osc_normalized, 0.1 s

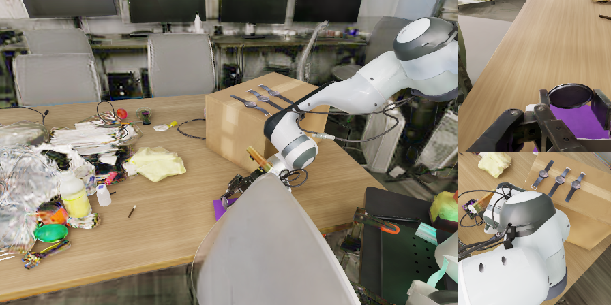R 593 -73 51, 58 69 -43, 77 -63 2, 41. Camera 309 544 700, 35 -76 -55, -90 -43 3

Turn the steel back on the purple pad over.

[0.001, 0.002, -0.023, 0.003, 0.001, -0.004, 0.96]
